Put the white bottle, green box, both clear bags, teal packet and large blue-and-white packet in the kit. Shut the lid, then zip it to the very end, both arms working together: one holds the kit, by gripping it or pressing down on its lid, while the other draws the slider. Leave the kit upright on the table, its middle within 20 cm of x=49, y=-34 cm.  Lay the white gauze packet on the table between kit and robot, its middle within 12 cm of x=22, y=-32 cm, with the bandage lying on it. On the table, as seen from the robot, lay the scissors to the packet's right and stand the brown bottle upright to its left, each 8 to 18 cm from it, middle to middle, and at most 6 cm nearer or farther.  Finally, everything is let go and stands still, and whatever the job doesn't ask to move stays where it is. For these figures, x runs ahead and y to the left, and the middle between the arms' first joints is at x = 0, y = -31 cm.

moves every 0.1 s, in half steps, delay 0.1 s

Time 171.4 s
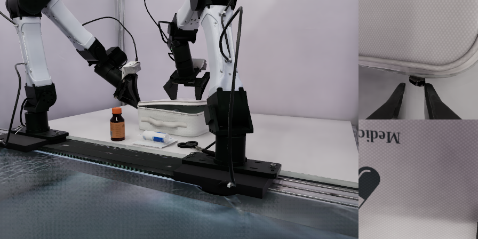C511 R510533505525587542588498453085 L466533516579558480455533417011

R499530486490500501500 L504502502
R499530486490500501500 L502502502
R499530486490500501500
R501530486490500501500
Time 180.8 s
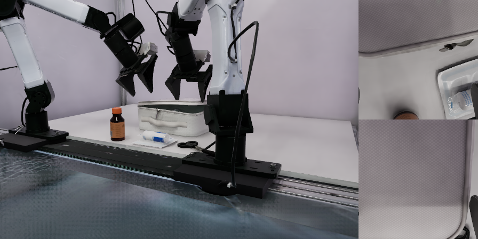C511 R511527488531582548586497450085 L474517499557577530566481427085

R442448413564514496500 L511508547484552562500
R432466456562514498500 L518522538483548558500
R421484489560510500500 L520520536483546554500
R425502533554512501500 L522514536484540548500
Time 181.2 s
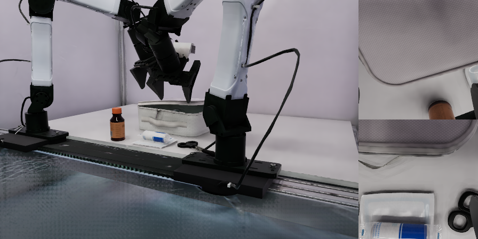C511 R499525473533567567588505452085 L481517510539591516553492416085

R431518553548512499500 L524512536486538544500
R445522559534510499500 L521512528489530535500
R455520555524508502500 L516514521491524527500
R464510546518504502500 L509518513492514519500
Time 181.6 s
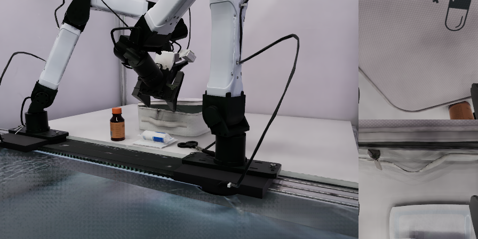C511 R490533477537554576587509451085 L491519517526596507541496409085

R468500543515502505500 L511520511493508513500
R471490537513502505500 L511528505495506509500
R475484535511502505500 L512536503495504507500
R479476528511500505500 L506536499497504506500
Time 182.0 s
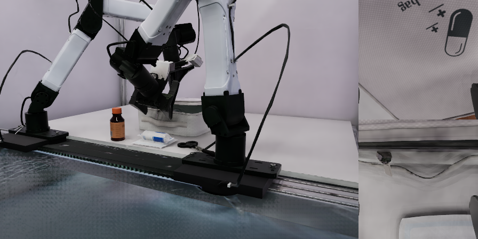C511 R487539481539552576586509450085 L495522519521598505538497407085

R482468526511500505500 L506532499
R484466522511500505500 L506528499
R486466519508500503500 L504528500
R488466517508500503500 L498534496
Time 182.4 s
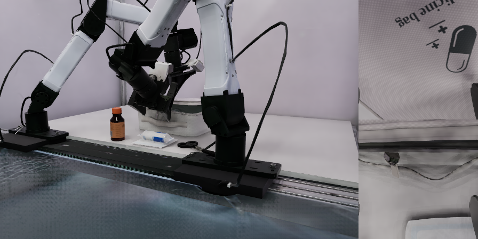C511 R486539482538552577586511450085 L497526519521598505538497407085

R488468517508500501500 L491538493496502504500
R489470515506500501500 L489534495496502504500
R495480509 L492526497
R500490502 L494522497
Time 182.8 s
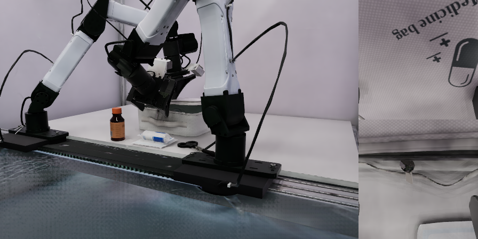C511 R484536484538550578586514450085 L496529519520598504538496407085

R504498498 L495524494
R502500496 L493528493
R502500496 L493528493
R502500496 L491526495
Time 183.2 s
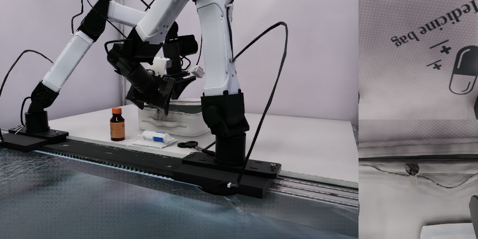C511 R484535485538549579586513451085 L497531519520598505538497407085

L491526495
L491526495
L493526493496502504500
L493526493496504504500
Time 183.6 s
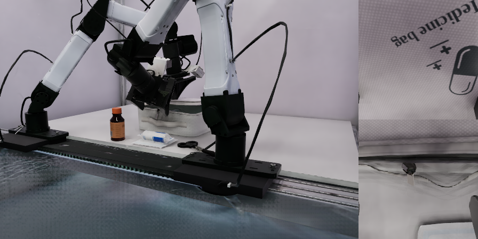C511 R484536484538549578586512450085 L497531519521598505538497407085

L493526495496502504500
L491526495496502504500
L491526495496502504500
L493526493496502504500
L493526493496502504500
L491526493496502504500
L491526495496502504500
L491526495496502504500
L491526495496502504500
L493526493496502504500
L493526493496502504500
L493526493496502504500
R497502508502496502460 L491526495496502504500
R494506517502494502460 L490526497496502504500
R494512523502492502460 L487528495496502504500
